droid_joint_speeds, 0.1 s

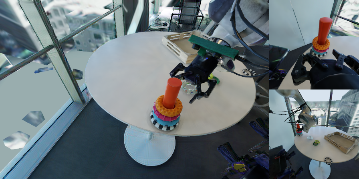R joints 8 21 0 -125 66 116 39, 483 247 95, -17 80 -57, 98 20 0, 88. Camera 291 530 438, 61 -34 -71, -49 -87 0

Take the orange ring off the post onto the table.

[0.07, 0.04, 0.09, 0.07, 0.02, -0.01, 0.08, 0.00]
